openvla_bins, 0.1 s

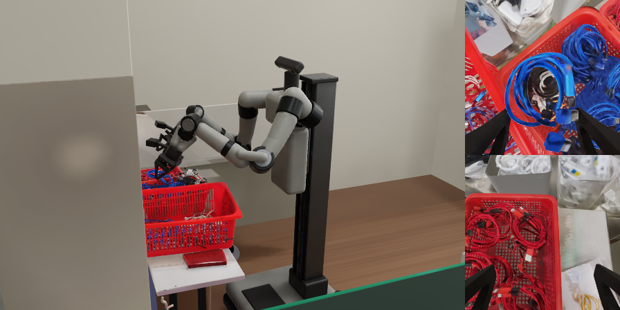R -314 -13 2166, -66 75 -1, -38 -32 87, 89. L -270 73 1863, -50 76 42, 31 -30 90, 60. Base. Camera 886, 0 -94 -34

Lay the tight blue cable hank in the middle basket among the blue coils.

128 128 128 127 128 129 252 123 127 139 130 121 125 157 128 128 128
